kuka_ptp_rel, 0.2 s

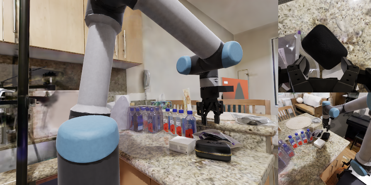R joints -196 -81 109 -118 -90 91, 531 -10 153, 0 0 -100, -96 29 0, 66. Camera -94 -283 280, 63 78 2, 78 -63 -4

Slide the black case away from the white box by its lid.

PTP_REL {A1 -0.02, A2 1.36, A3 1.29, A4 -2.68, A5 0.00, A6 -0.02}
GRIP(66.3)
